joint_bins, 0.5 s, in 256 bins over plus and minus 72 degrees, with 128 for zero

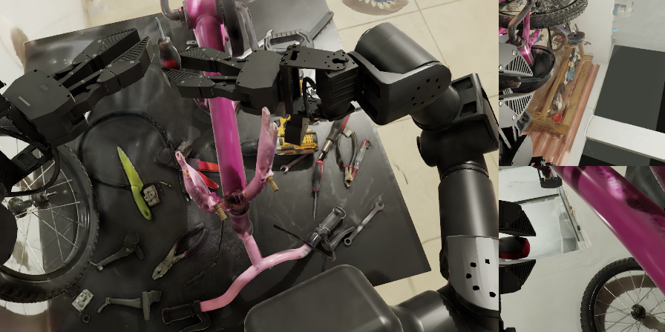R joints -62 -40 25 -117 63 -54 45, 505 8 430, 66 71 -22, -67 70 24, 31. L joints 8 153 8 -112 149 -12 -45, 507 48 512, 41 -90 -18, -88 -44 20, 23. Camera 150 44 971, 28 -13 -95, -42 -91 0

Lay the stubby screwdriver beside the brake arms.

128 128 128 128 128 128 128 0 135 130 133 132 133 129 129 56
